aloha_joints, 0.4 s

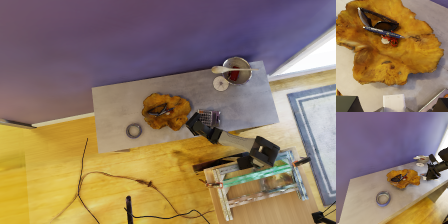R joints 50 105 54 2 9 12, 307 -284 76, 39 -55 -74, -82 -57 -2, 33. Camera 491 -169 1360, -4 -18 -98, -97 24 0
[0.870, 1.832, 0.942, 0.043, 0.165, 0.211, 0.45]

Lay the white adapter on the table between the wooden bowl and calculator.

[0.850, 1.945, 0.913, 0.144, 0.155, 0.184, 0.31]
